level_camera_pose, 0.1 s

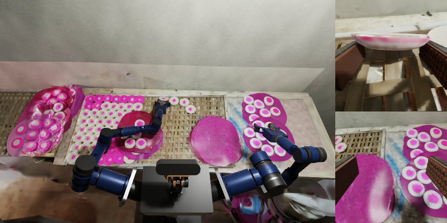R 540 998 503, -2 65 76, 100 7 -3, 75. L -38 1327 899, 11 47 88, 99 1 -13, 65. Camera 1352, 0 86 51, 100 0 0
R635749376498565576600507497075 L491832475511547588599501487065

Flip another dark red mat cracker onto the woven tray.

L491832476511547588599501487075
